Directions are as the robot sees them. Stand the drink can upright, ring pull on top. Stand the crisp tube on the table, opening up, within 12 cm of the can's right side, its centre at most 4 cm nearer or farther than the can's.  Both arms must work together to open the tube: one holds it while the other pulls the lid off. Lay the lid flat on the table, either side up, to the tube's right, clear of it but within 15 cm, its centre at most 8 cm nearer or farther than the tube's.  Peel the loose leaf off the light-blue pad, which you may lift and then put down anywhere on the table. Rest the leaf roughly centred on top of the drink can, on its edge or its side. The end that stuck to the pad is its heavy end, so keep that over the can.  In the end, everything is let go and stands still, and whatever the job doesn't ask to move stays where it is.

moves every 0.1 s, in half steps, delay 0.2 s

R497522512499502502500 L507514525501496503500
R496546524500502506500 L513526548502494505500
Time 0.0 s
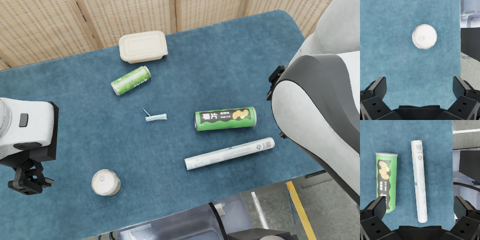C567 R553622302500600500516500401085e572537186 L429623278499600498515498401085e448538163

R494568536498504510500 L519540570503490508500
R493588544497504512500 L526552584501488507500
R490598546495504513500 L528558589499488508500
R487600547495502513500 L527558593498486506500
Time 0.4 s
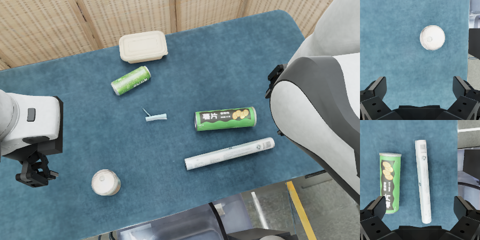C567 R552625305498600502515502401085e571536188 L430625283497600502517502402085e448536166

R485598546494502515500 L526556595498486506500
R485596546494502515500 L524554594499486508500
R484594545495502513500 L522554593501486509500
R484592545495502513500 L520554595500488511500
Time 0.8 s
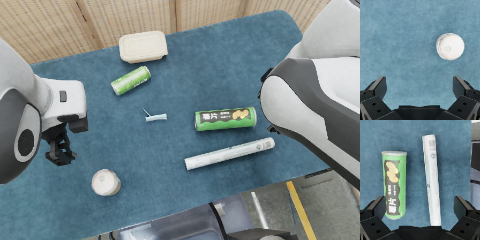C567 R552637311493600501513502401085e570532200 L434632295494600503523504403085e447532180

R483592547495502513500 L516554593500488511500
R482590549495502513500 L513554594500488511500
R485590552495502513500 L513554594502486512500
R486590555497502512500 L515556595503486510500
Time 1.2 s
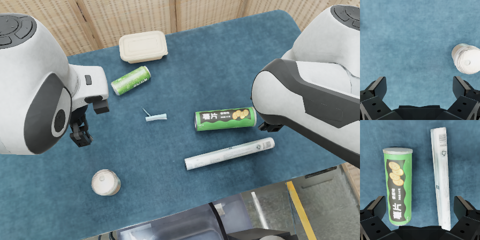C567 R551649317487599500511501401085e569530213 L438638307490599504528506404085e446530194

R488590556497502512500 L517556596503486510500
R488592556496502509500 L517556596503486510500
R489594554496502509500 L517556596503488510500
R488594556496502509500 L519556596503488508500
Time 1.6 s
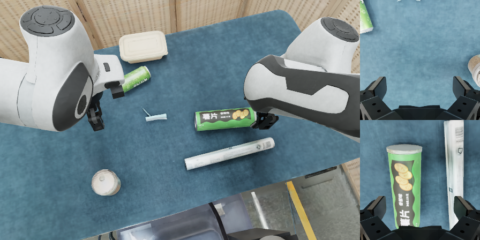C567 R549660322480598500509501400085e567530227 L441645319486599505534510406085e445531209

R491572544497500507500 L521558597503488508500
R495550533 L521558597503486508500
R495528522 L522558598503486508500
R496514516 L527558598503488508500
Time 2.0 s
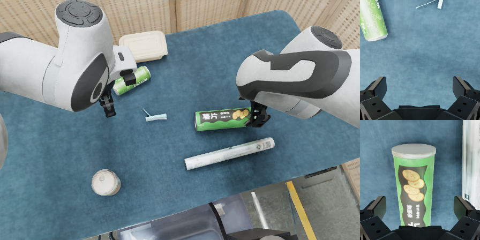C567 R548671328476597498508500400085e564532240 L443651331481598506538513409085e443534223

R494508508 L529558598503488508500
R495508507 L528558596503488510500
R496510505 L524558594503486510500
R498510504 L520558593502486512500
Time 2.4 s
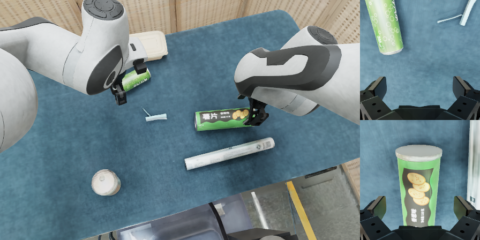C567 R548672329476597498508500400085e563533244 L447658343478597507543516411085e442540237

R500508504 L518558594502486512500
R501506503 L516558593504486512500
R501504503 L515554590504488512500
L514550581502488512500
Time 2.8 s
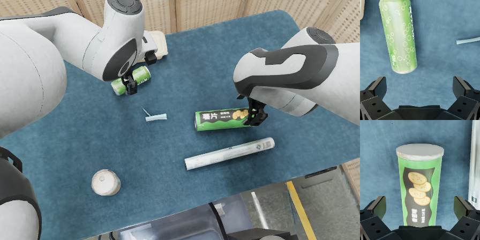C567 R548673330475597498508500400085e562534245 L450665355475597507548519414085e443548249

L510542569502490512500
L505530550501492509500
L504526543503494510500
L500520537501494509500
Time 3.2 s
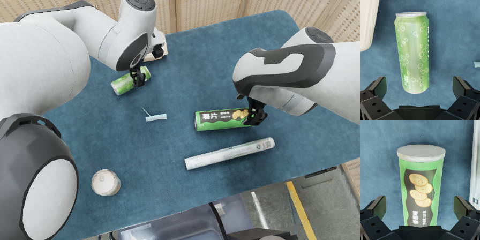C567 R548674330475597498508500400085e562534246 L453671365472596507551521417085e445556258

L500518532501494509500
L500518530501494509500
L501520529501494509500
L502520527501496509500
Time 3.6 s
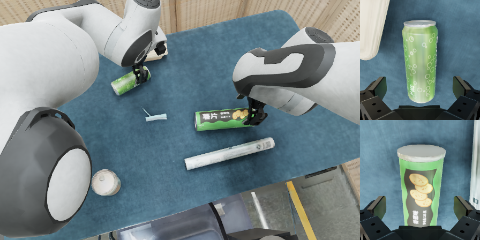C567 R548674330475597498508500400085e562534246 L454673369471595507552522418085e447560261

L502520527501496509500
L501520524503496508500
L499516519501496507500
L497514514501496507500
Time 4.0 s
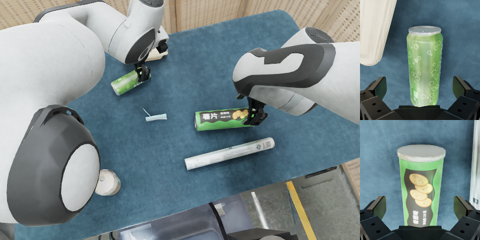C567 R548674330475597498508500400085e562534246 L455675372469595507553523418085e448563263

L495510511501496507500
L496508509501498507500
L495508507501498507500
L496508505500498506500
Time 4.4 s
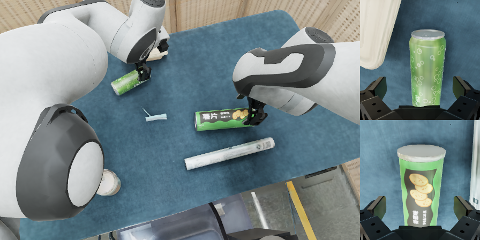C567 R548674330475597498508500400085e562534246 L455675374469595507554524419085e448565264

L498508506
L500506504
L500504504
hold
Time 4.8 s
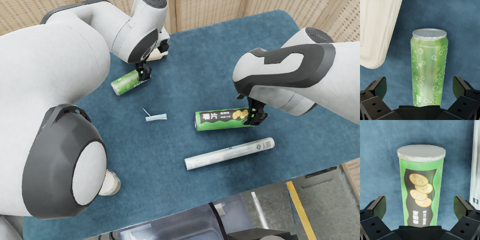C567 R548674330475597498508500400085e562534246 L455676374467594507554525419085e449566265

hold
hold
hold
hold
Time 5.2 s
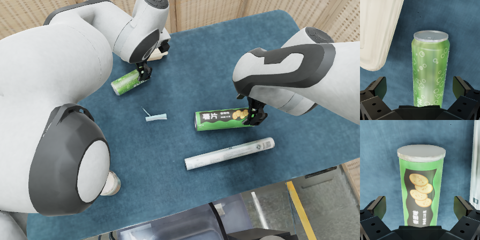C567 R548673330475597498508500400085e562534246 L455677375466594507554525420085e449567266

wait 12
R479522493 L491518490
R458542491 L483538482
R449552492 L480548481
R441572495 L475560481
R440588499 L476566486
R455582503 L482556492
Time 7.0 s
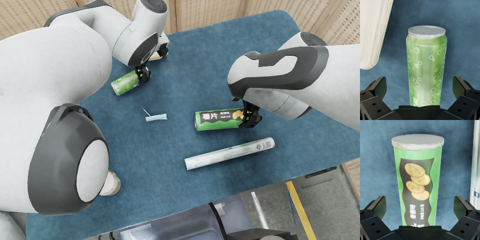C567 R543675328473596498507500400085e561534246 L453680372466594505554524419085e449567266

R471580508 L487552499
R484572513 L494546504
R491554518 L498534510
R493540521 L500526511
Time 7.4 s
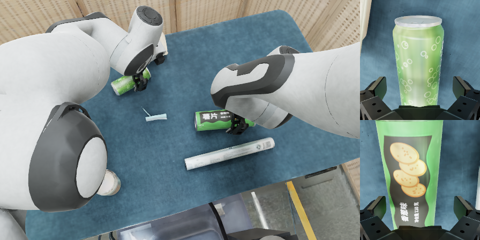C567 R536684326474597498507500400085e557537251 L450687369466594505553524419085e448567266

R493532521 L499518513
R493526521 L499514513506500500500
R492524520 L499514513506500500500
R492524520 L499514513
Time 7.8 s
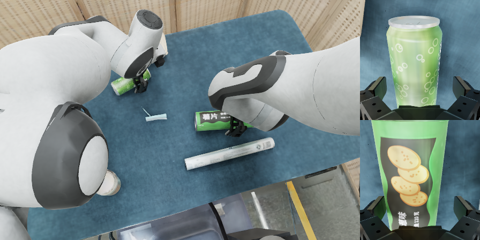C567 R536686326475597498507500400085e556538254 L450689369466594505553524419085e448568267

R492524518501500498460 L499514508504500500460
R495522513499500497460 L500510506503500499460
R500516506499500497460 L501506503500500500460
R500508500498500499460 L501500503500500500460
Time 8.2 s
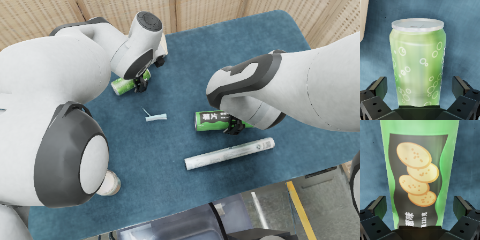C567 R535688328475597499508501400077e556539256 L450690370466594507553525419075e448569267

R502504496498500499460 L502498501500500500460
R502504496498500499460 L502498501500500500460
R502504496498500499460 L502498501500500500460
R502504496
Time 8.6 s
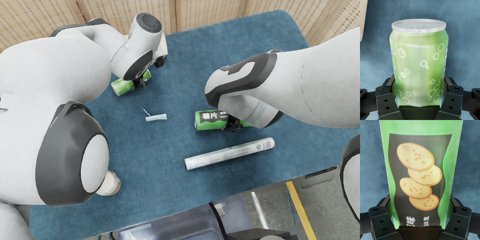C567 R535689329475597499508500400063e555540257 L450691370466594507553525419053e448569267

R502504496
R502504496
R502504496
R498480495496502498490 L504476484
R494456493494506500490 L508456469501502498490
R484440491487512499490 L505436452499506491490
R475426488478520500490 L497416438499510487490
R463420480472528499490 L487406427497514475490
R457418474468532500490 L477406419495520465490
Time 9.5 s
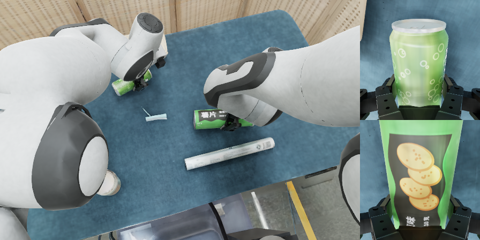C567 R533688329475597496504497400063e555540257 L451688369467594508552526419053e447567266

R454422470463536500490 L468416415493524458490
R455430467461538499490 L460426412493528454490
R459438468460538497490 L462440413494530452490
R461444469458538496490 L466450415496530453490
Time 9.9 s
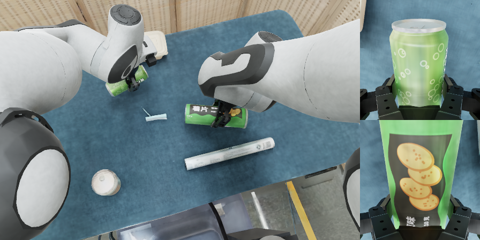C567 R525681328472595485489481402063e554539255 L449678362482598509548517414053e441556257

R462452471458538496490 L470456416497530454490
R460458475457538495490 L475460418497530454490
R457466478457540495490 L476462421497530454490
R453470478456540497490 L475462423499530454490
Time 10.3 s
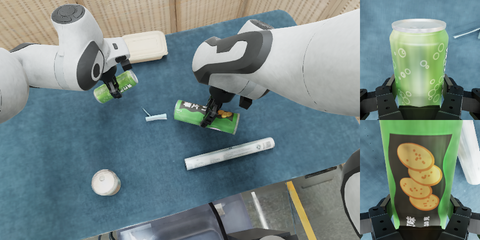C567 R517676325468591473471463412063e554539256 L442672351507600506538503408053e430548248

R450470479456542497490 L476462421497532454490
R447468481456542497490 L477460424497532454490
R447464481456540497490 L479460424498532452490
R446460480455540499490 L480460427498530452490
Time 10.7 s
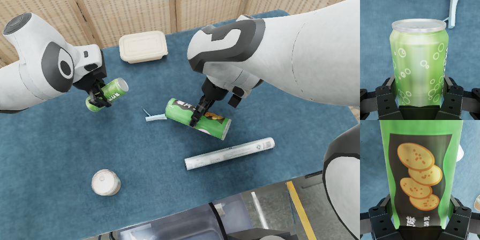C567 R509674322462584462455447428063e552541259 L437670342530596501524494403053e422546242

R446458480457540500490 L483460430499530450490
R447456481455540499490 L484460435499530450490
R447454481455540499490 L484462444502530449490
R448452479455540499490 L486464451502530447490
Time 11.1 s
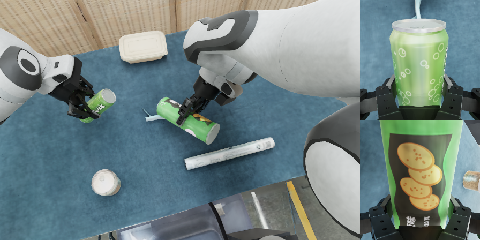C567 R500671320453575454443434451063e550544262 L431668330549587492507486401053e416545238

R447452481455540499490 L487470458502528442490
R448450479455538499490 L486472460501528440490
R448450479455538499490 L486478462501526440490
R450448479455538499490 L483482463501526440490
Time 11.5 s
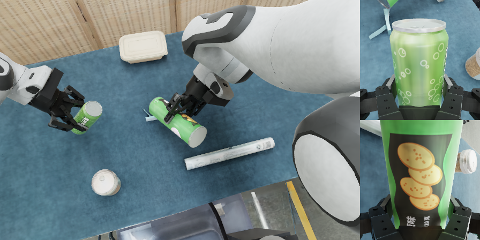C567 R491669319443566451436427477063e549545265 L426665319563575480489483402053e409548236

R450448479454538501490 L477490460503528441490
R451448478454538501490 L473496456502528442490
R452450476454538501490 L467502454501530444490
R452450474454536501490 L465504453501530444490
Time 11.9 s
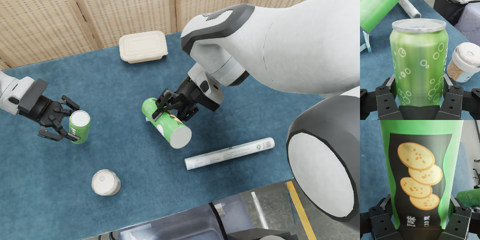C567 R482665318433556452434425506063e548546266 L423665311577556470473485405053e398556238

R470456473465526501490 L475496472503522456490
R475458470468522500490 L477494477503520460490
R479458472470520500490 L478490480504518465490
R481458473471520501490 L478486476506518466490
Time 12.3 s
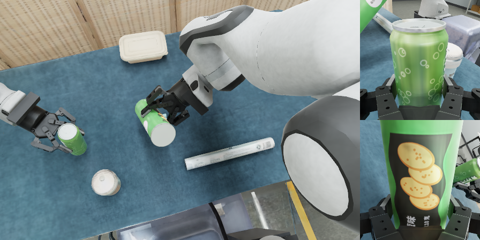C567 R474663317424547455437428530063e547547266 L418669303583538459459490409053e389568242

R485460472476516501490 L480484481506514470490
R487460473478514502490 L485482489505510476490
R487460473478514500490 L491478496507506483490
R486460475480514501490 L493474501507504488490
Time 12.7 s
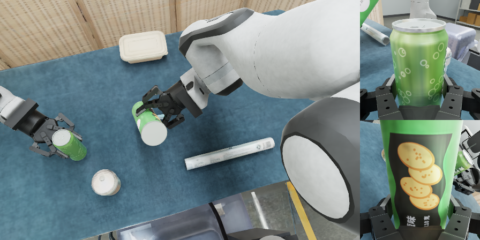C567 R470662316420542458441432543063e547547266 L416671299584528453452494412053e385575244

R487462473480514501490 L493472501507504488490
R489462474481514499490 L494470500506504490490
R491464475483512499490 L496470500506504490490
R497464477487508499490 L497476501506504492490
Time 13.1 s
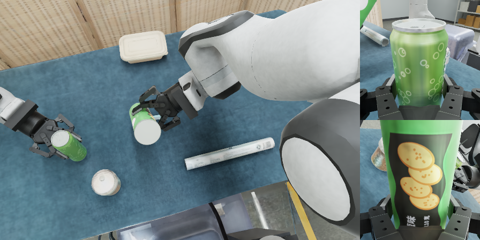C567 R467661316416538461445435553063e547547266 L415671299584526452452495413053e385577244

R502466479492504499490 L499482502505502493490
R506466481494502498490 L502490501
R506466481494502498490 L502496501
R506466481
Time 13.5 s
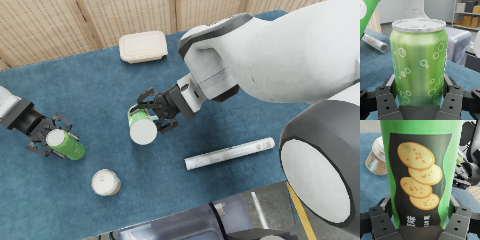C567 R465661315415536462447437557063e546547266 L415668299584524451450499414053e384577244

R506466481
R506466481 L503504499
R507466483 L503502499
R505470489
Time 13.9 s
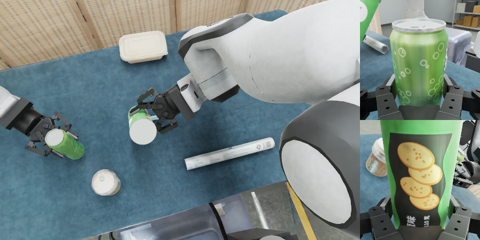C567 R466660314415536462447439559063e547546265 L415668299584524451450500414053e384577244

R505478493
R503488497
hold
R501506503
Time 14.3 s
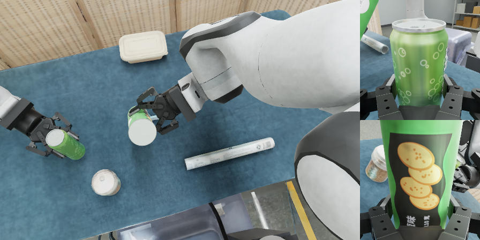C567 R466656313415536462448439560063e548544262 L415668299584523451450500414053e384578244

R500510504
R500508504
R500508504
R500508504
R500508504
R500508504
R498508504
R498506506
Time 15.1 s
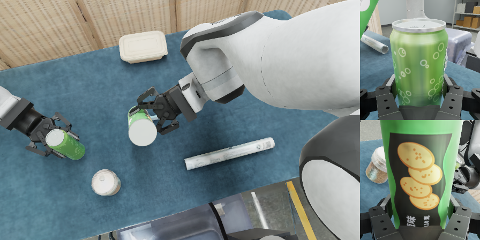C567 R466656312415536462448439560063e548543261 L415668299584523451450500414053e384578244

R498502506
R498500506
R498498506
hold
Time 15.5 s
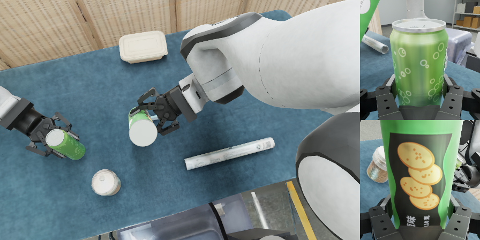C567 R467657312415536462448440560063e548544262 L415668299584523451450500414053e384578244

hold
hold
hold
hold
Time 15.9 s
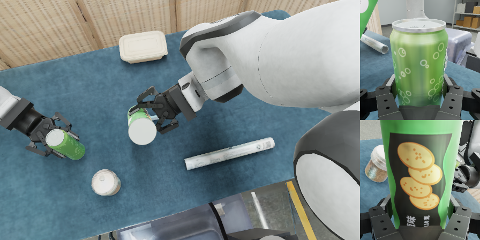C567 R466656313415536462448439560063e548544262 L415668299584523451450500414053e384578244

R485498494489512500490 L501518498
R467494491477522499490 L501534498
R451494488466534499490 L501548498
R438494483460540499490 L501560498
R437502480458544498490 L503560499
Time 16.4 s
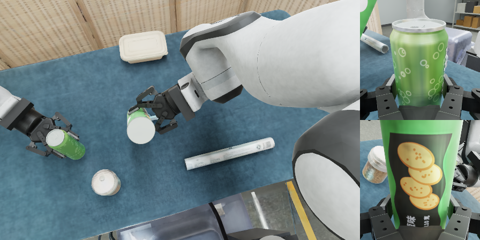C567 R464656313413534464450442564063e547544262 L415669299584524451450500413053e384578244

R439508481457546495490 L503558499
R442512483457546495490 L500544500
R447516482457546495490 L498532504
R448518485457546495490 L496522505
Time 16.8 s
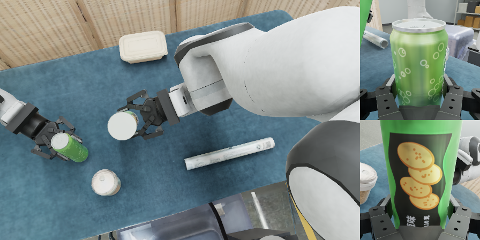C567 R455655312407526474465455582063e545544262 L415674298585523452451499413053e383581244

R449520483455544494490 L493518506
R450522484455544494490 L493518506502502501532
R450524484455544494490 L493518506502502501532
R450526484455544494490 L479504515502502501532
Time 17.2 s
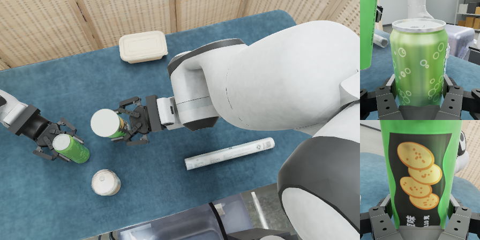C567 R446657311403522489483473595063e542545261 L416676298585523452451499413053e382582244

R453528483453544494490 L462490525502502501524
R470540483464532494490 L450476531501502503512
R489552485476520495490 L443468533
R503558493485512494490 L447460530500496511500
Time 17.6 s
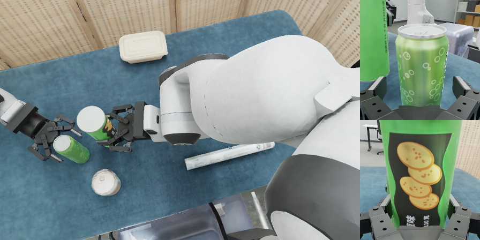C567 R437660309402521503502492600063e539546260 L413675300584524452451500413085e383582245

R511562500490510494490 L453456526499492517500
R507554503493510495490 L464444520500486526500
R503544508496508498490 L471428512499482534500
R501528507498508499490e501516524 L477414508501478544500
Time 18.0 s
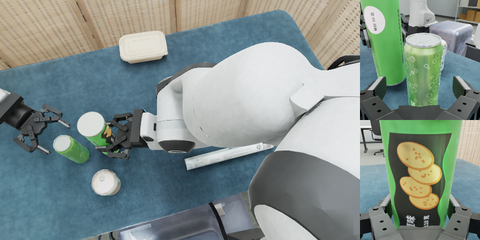C567 R437667307403524505505499600063e536548262 L405669305584529454452500412085e384581245

R499516508498508499490 L486406503502472548500
R500506506498508499490 L502406494503468551500
R500506504498506499490 L514410486503466551500
R501506503499506497490 L532422481503466551500
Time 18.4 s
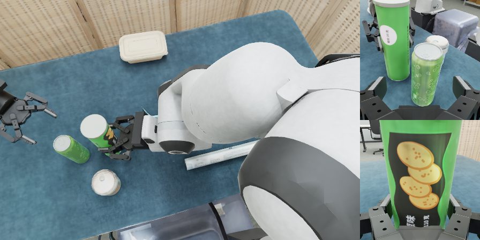C567 R437670307403524506506500600063e535551265 L400658310579547461459493409085e389569241

R500506500499506497490 L544432477503466551500
R500506500499506497490 L562444476505466550500
R503506499 L573452474505466550500
R503506497 L585458472505464552500
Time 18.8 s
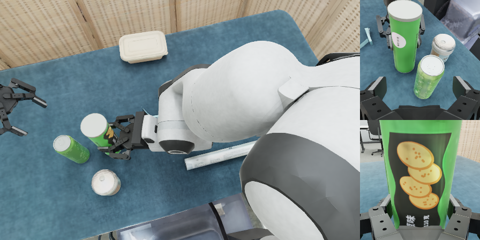C567 R436670308403523507507500600063e536551266 L401644311569567472473488404085e403549232

R503506497 L588462471505464552500
R503506497 L588470471507464552500
R503506497 L586478470507464552500
R503506497 L583494471507464552500
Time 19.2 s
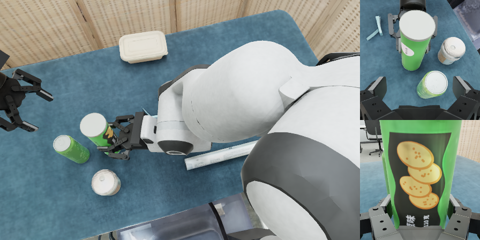C567 R436671308403524509509500600063e536551266 L412636311553583483489487402085e424536222

R505506498 L583508471507464552500
R505506498 L576522473507466551500
R503506497 L567532474508468544500
R505506498 L552534474506472537500
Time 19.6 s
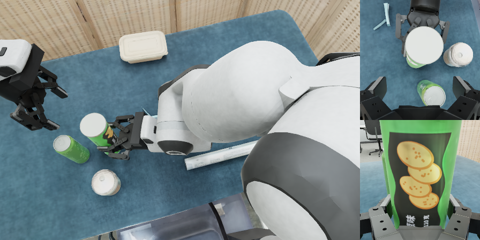C567 R436671308403524509509500600063e536551266 L425632311531595491504489401085e444531211

R505506498e508502508 L525530476505478524500
R505506498e508502508 L514528477504480521500
R505506498 L506526481503482519500
R505504498 L509526484504482517500
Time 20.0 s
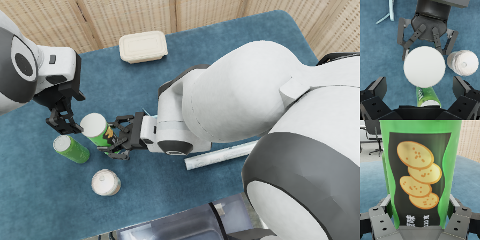C567 R436671308403524509509500600063e536551266 L436634310515599496514494401085e457531204

R503504497 L509526484504484517500
R503504497 L507524483503484519500
R503504497 L503522482503486519500
R503504497 L501522481503486519500
